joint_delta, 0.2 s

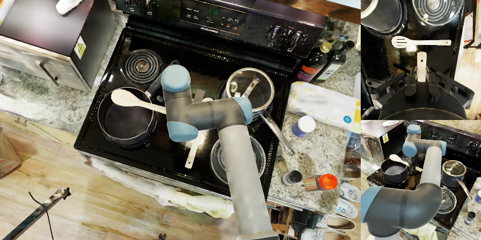R joints -155 -67 73 -96 -90 115, 535 399 209, 0 0 -100, -100 0 0, 23. Camera 213 288 1211, 29 9 -95, 30 -96 0

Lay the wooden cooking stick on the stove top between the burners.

R507470544486501739477
